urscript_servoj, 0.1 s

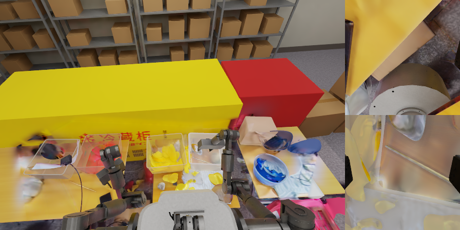R joints 143 -100 -81 -78 -2 114 -2, 587 -206 171, 28 20 -94, 5 -98 -19, 83. L joints -117 -108 85 -115 29 141 -24, 400 425 132, -6 0 -100, 68 -74 -4, 94. Camera -106 33 1266, 70 -1 -71, -4 -100 -3
servoj([2.4986, -1.7509, -1.4177, -1.3669, -0.0386, 1.9890, -0.0354]) # right
rq_move(29) # right
servoj([-2.0349, -1.8834, 1.4916, -2.0087, 0.5140, 2.4673, -0.4221]) # left
rq_move(1) # left

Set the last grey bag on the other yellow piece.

servoj([2.5388, -1.7509, -1.3903, -1.1296, -0.0544, 1.7804, 0.0173]) # right
rq_move(30) # right
